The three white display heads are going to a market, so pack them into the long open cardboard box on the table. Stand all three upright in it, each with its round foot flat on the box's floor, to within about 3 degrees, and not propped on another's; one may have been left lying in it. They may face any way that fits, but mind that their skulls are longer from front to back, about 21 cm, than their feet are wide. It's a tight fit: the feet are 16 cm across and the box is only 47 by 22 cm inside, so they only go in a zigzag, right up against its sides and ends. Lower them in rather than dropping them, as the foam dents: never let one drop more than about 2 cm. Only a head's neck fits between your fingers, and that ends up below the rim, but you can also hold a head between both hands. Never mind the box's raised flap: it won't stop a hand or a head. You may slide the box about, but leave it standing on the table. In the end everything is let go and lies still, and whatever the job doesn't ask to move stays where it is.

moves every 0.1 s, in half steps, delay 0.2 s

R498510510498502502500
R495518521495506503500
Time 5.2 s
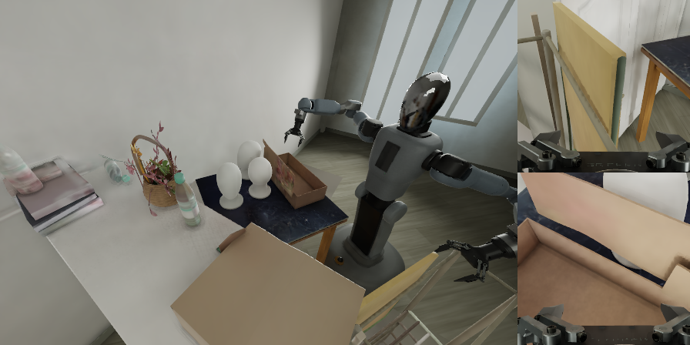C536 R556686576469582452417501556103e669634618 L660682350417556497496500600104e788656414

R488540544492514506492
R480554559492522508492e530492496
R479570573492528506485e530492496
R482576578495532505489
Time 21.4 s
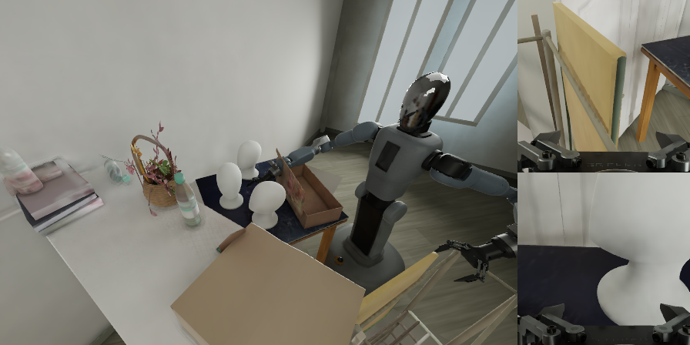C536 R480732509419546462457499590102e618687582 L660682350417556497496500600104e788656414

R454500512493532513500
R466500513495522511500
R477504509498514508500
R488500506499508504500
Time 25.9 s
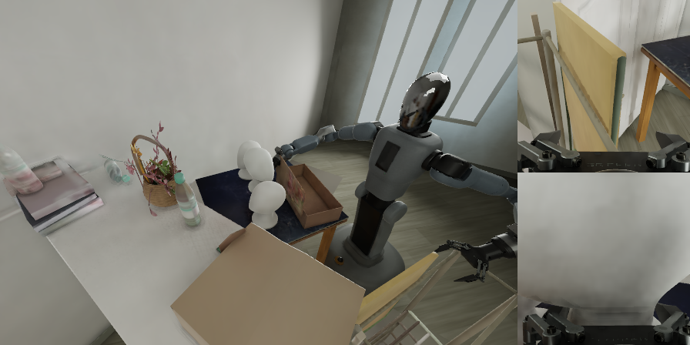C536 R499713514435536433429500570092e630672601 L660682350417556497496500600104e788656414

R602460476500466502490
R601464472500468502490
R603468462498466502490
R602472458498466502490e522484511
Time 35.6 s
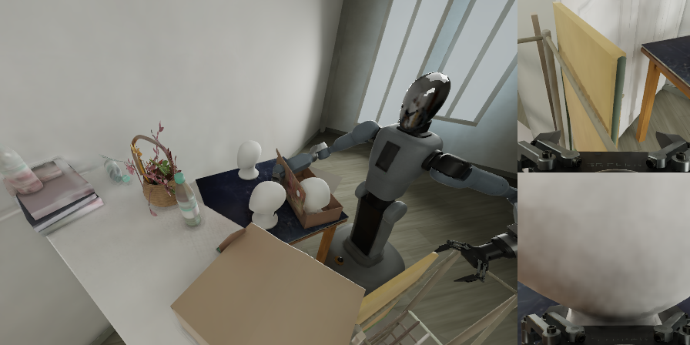C536 R509740465467547418407500537094e612692570 L660682350417556497496500600104e788656414

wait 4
R502484502
R501466504
R513436523500492502490
R524410538497484503490
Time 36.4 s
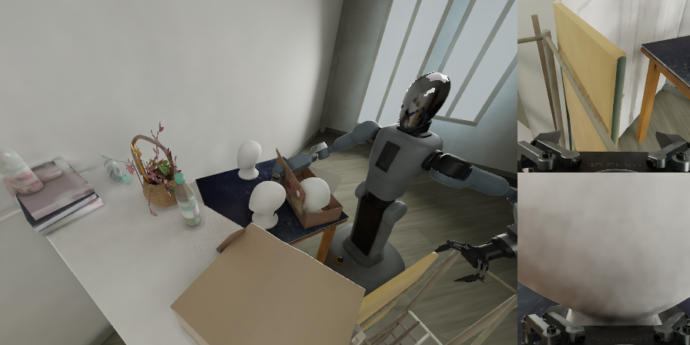C536 R509739466467548419407500538094e612691571 L660682350417556497496500600104e788656414

R532406559497480503490
R541412563497478503490
R547416566497478503490
R550416567498478502490
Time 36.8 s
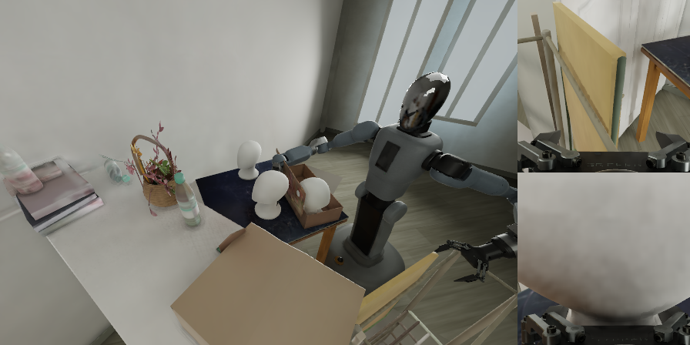C536 R515726475477548416404501527094e613684580 L660682350417556497496500600104e788656414

R554420568500476502490e518460547
R557424566499476504490e519460543
R565434564497478503490
R573444568498478502490
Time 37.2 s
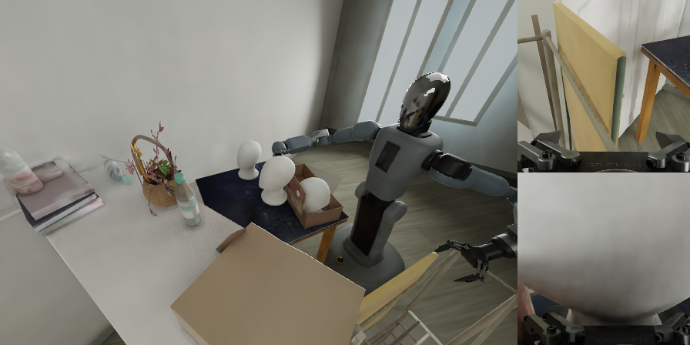C536 R526711490491548413401501511094e616675591 L660682350417556497496500600104e788656414

R581466568500478502490
R585478569500478502490
R594494566500478500490
R595502562500478500490
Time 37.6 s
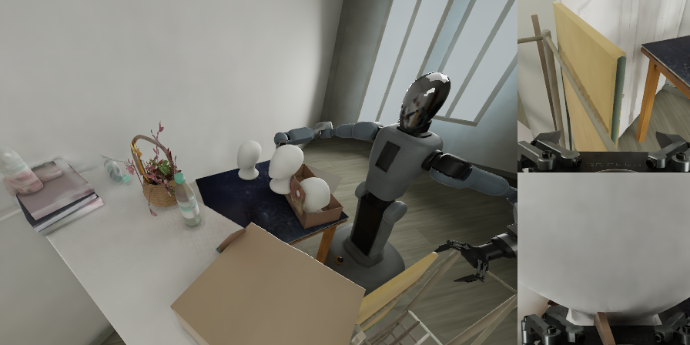C536 R541703504504547412400500495094e623664601 L660682350417556497496500600104e788656414

R602512550500478500490
R608514541500478500490e525388534
R614516524500476498490e531432526
R617518510502474498490
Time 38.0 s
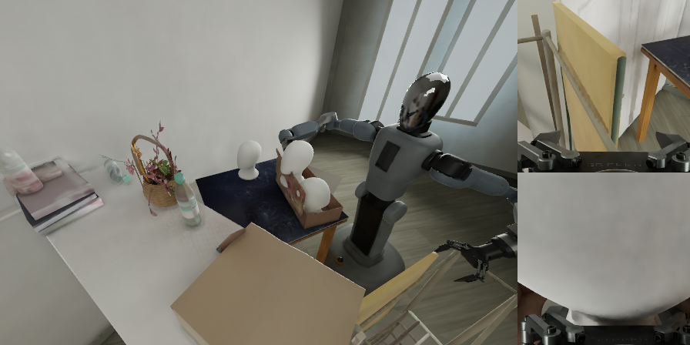C536 R560704516516547413402499481094e631652610 L660682350417556497496500600104e788656414

R604512495498476498490
R580502483496480499490e519496506
R553498481498484502490e501476504
R540500485498490500490
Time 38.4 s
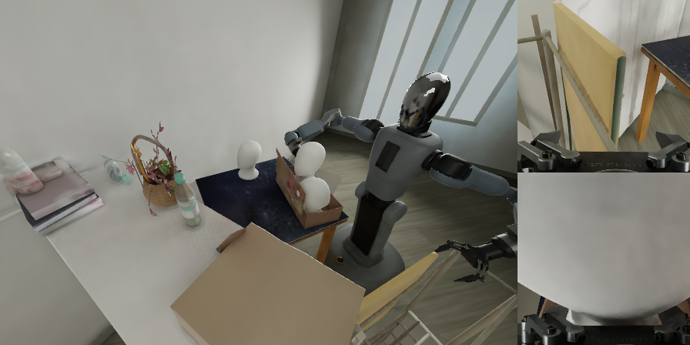C536 R580708519531548418406500465094e638648613 L660682350417556497496500600104e788656414

R519496490
R508494494e498490502
R501494494e494488501
R501494494
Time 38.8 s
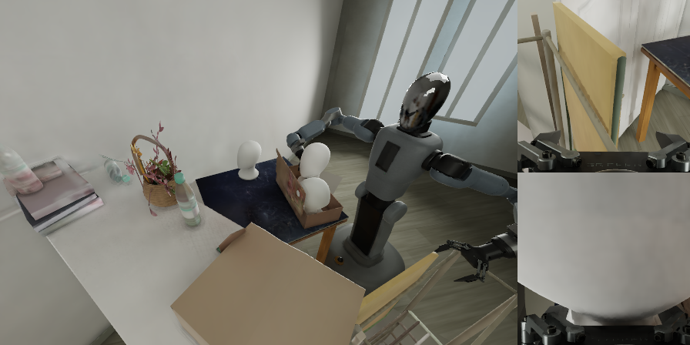C536 R587709517535547419408500460094e638646613 L660682350417556497496500600104e788656414

R501494494
R501492494
R501494496
R500496498
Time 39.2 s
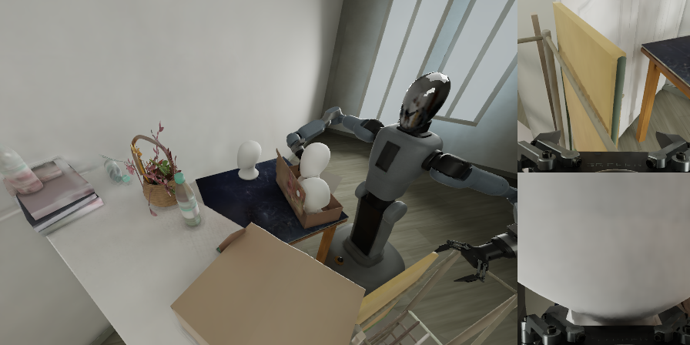C536 R587708517535547419408500460094e638644613 L660682350417556497496500600104e788656414

hold
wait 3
R500518500
R500534500
R500552502
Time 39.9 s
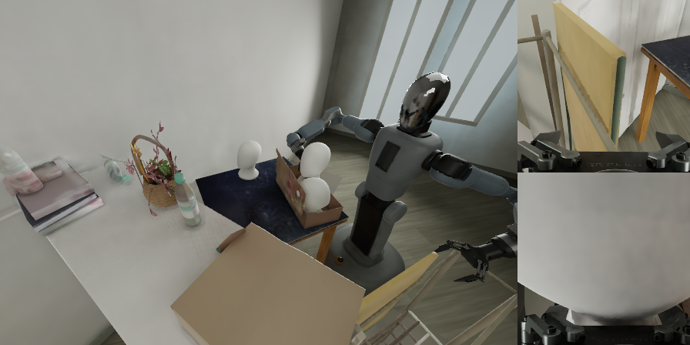C536 R587708516535547419408499460094e637643613 L660682350417556497496500600104e788656414

R497556503
R499562506e405396460
R496562507
R506570508505498497490
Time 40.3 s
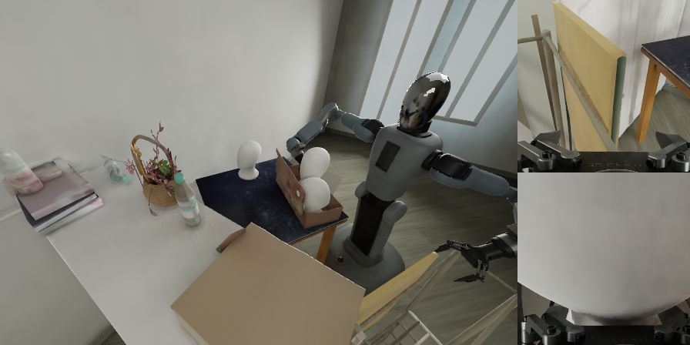C536 R587717516535545418408498460094e628635610 L660682350417556497496500600104e788656414

R508570510
R507566504e464518477
R511564498e484534490
R511552496
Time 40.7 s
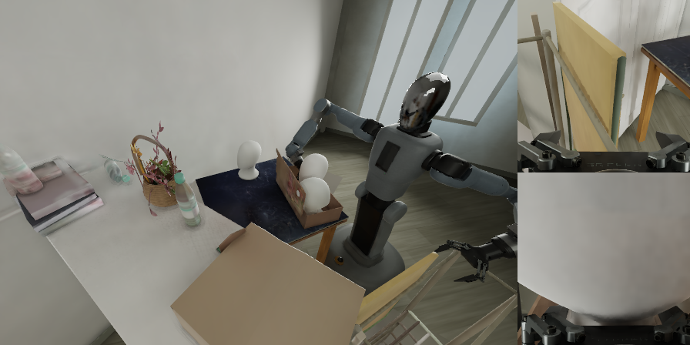C536 R587729516536546419409499459094e611623600 L660682350417556497496500600104e788656414

R511542498
R506522501
R503510505
R503504505
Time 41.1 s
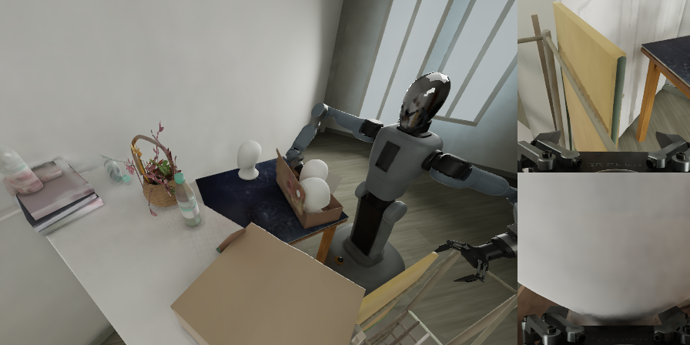C536 R589738514535546419408500460094e608629599 L660682350417556497496500600104e788656414

R503504505
R503504505
R503504505
R503504505
R503502503
R502502502
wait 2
R502502500502500500514
R502500502502500500505
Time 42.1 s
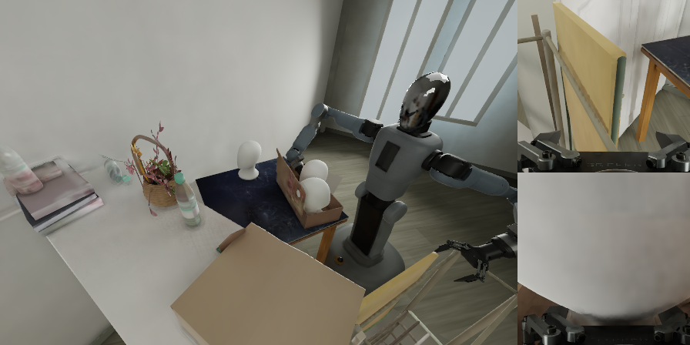C536 R589738515535546419408499460094e608630599 L660682350417556497496500600104e788656414

hold
Re514512511
R491492510e523512517
R486486524
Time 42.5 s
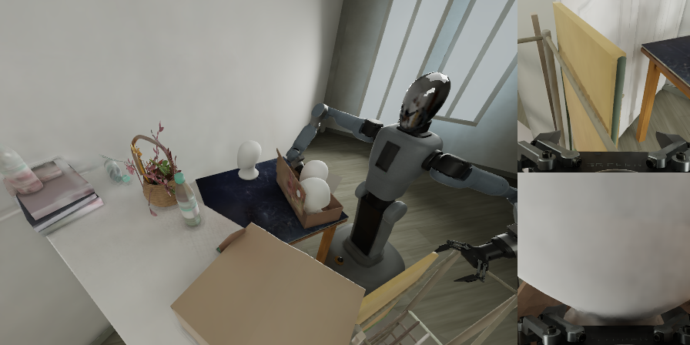C536 R589739515536547419409500459098e609630599 L660682350417556497496500600104e788656414

R475480537500504502500
R467476546502508502500
R455472555505514503500
R445468559507518504500
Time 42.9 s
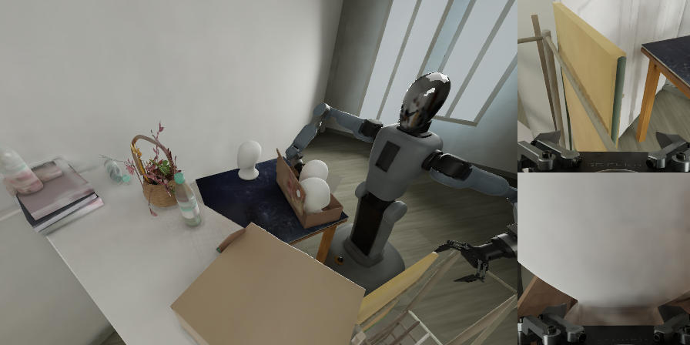C536 R587736520535547419408500460098e614631603 L660682350417556497496500600104e788656414

R437460570515524507505
R435454578522528511505
R434446573524532514500
R437442568526536514500
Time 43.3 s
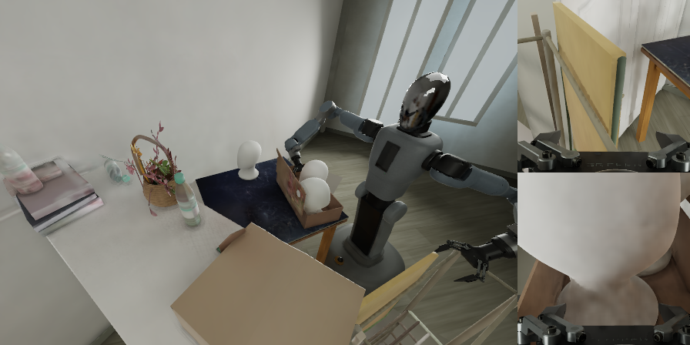C536 R578731535523556420404501473100e628632610 L660682350417556497496500600104e788656414

R438444564522542511500e604516522
R442446559518548510500e591508513
R446460557514552509500
R447466552508556508500
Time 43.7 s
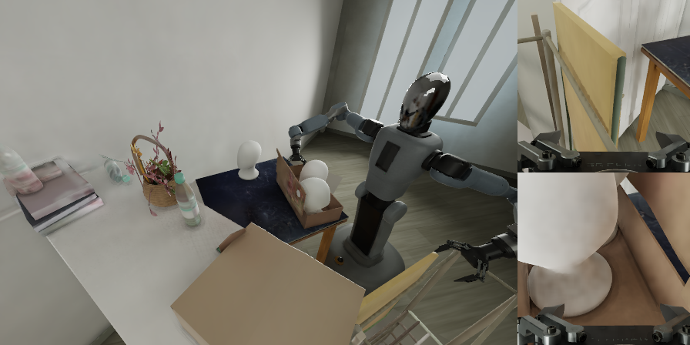C536 R565721549497570428400497501102e651638617 L660682350417556497496500600104e788656414

R444474547503558507500
R441478542498558508500
R437486543494558509500
R434492545492558508500
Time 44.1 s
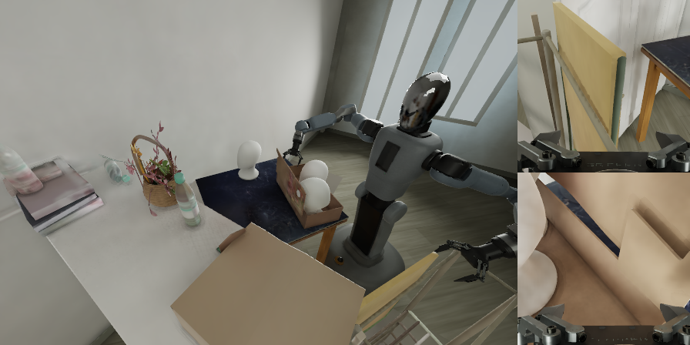C536 R553716559466572440409492541102e665641617 L660682350417556497496500600104e788656414

R429502550490554510500
R425504549490550510500
R420514554488548509500
R413516558487546511500
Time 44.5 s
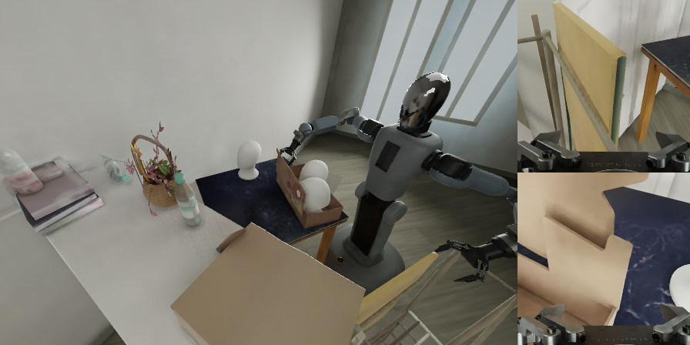C536 R539716568440565454433491574102e671647616 L660682350417556497496500600104e788656414

R408528561487540511500
R404532560487536511500
R402540562490534510500
R400540559492532508500
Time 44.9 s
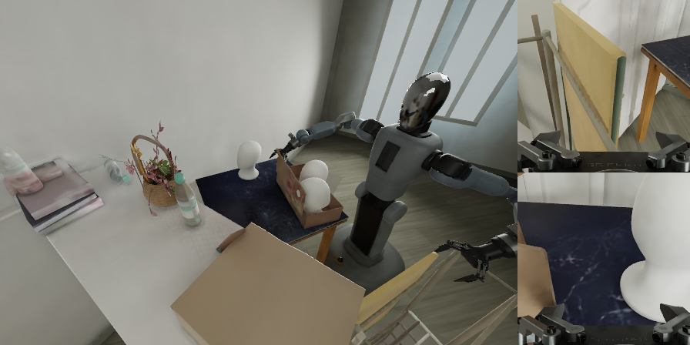C536 R521721578423556469459495591102e664655615 L660682350417556497496500600104e788656414

R409530549494528507500
R416518543497524505500
R440506527499516504500
R459498519499512504500
